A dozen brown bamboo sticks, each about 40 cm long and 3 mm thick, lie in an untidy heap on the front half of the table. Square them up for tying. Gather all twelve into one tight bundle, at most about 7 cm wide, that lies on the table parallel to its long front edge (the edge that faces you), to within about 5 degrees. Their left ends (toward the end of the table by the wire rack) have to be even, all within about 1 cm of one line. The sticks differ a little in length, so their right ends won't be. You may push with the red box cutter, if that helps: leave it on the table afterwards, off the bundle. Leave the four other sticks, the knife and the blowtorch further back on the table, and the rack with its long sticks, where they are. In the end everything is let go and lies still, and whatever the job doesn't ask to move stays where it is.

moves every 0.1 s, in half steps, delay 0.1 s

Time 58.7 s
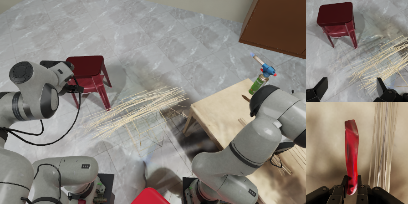C556 R668784338501600499588500547020e600628319 L404685383501587549600501496088e417641232

R522504512
R522504510
R516504508
R511504506
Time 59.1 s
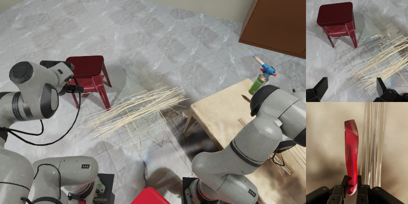C556 R672784340501600499588500547020e602629320 L404685383501587549600501496088e417641232

R511504506
R514504507
R514504507
R511504506
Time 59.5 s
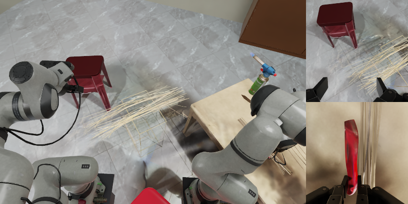C556 R675784341501600499588500547020e603630321 L404685383501587549600501496088e417641232

R506504504
R503504503
R501504502
R501504502
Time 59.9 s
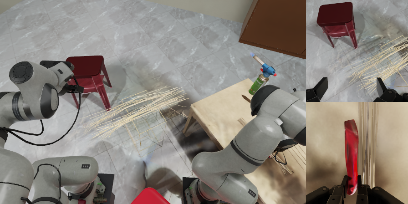C556 R675784342501600499588500547020e603630321 L404685383501587549600501496088e417641232

R501504502
R501504502
R500504500
R500504500
R494500496
R488496492
R472492486
R464492482
R472490486
R480496489
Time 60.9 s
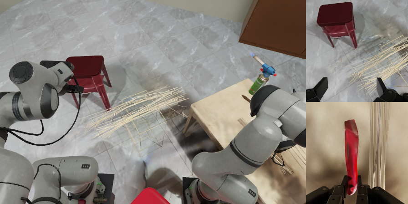C556 R670784339500600499588500547020e601628319 L404685383501587549600501496088e417641232

R485498489
R485498491
R486498493
R486498493
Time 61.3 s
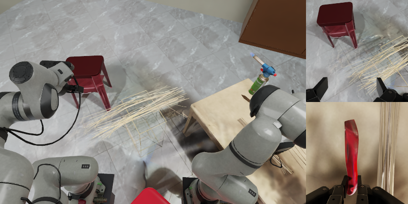C556 R666784337500600499588500547020e600627318 L404685383501587549600501496088e417641232

R491498493
R492500497
R492502497
R495502498
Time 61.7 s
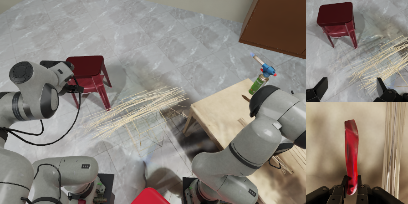C556 R665784336500600499588500547020e599626317 L404685383501587549600501496088e417641232

hold
hold
hold
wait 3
R497500499500500500519
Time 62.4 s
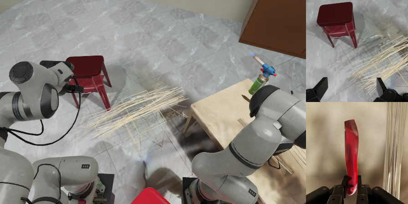C556 R665784336501600499588500547020e599626317 L404685383501587549600501496088e417641232

R497500499500500500519
R500500500500500500519
R503498503502500499512
R503498503
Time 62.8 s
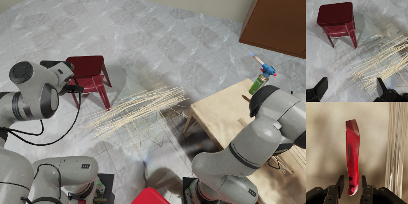C556 R664785336500600499588500547037e599626317 L404685383501587549600501496088e417641232

hold
hold
hold
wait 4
R499486498500500500513
